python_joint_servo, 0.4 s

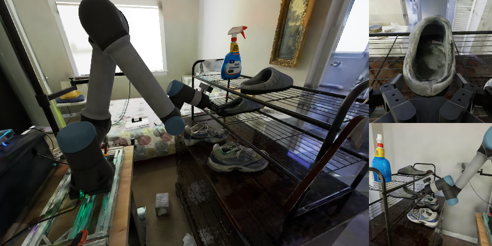R joints -185 -68 128 -211 -82 -3, 627 113 190, 87 6 -49, 6 -100 -2, 79. Camera 265 -545 474, 22 87 -44, 97 -25 -3
arm.servo_j([-3.230, -1.188, 2.241, -3.681, -1.433, -0.057])
arm.gripper.move(0.079)

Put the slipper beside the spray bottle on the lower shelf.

arm.servo_j([-3.229, -1.139, 2.248, -3.734, -1.434, -0.056])
arm.gripper.move(0.039)
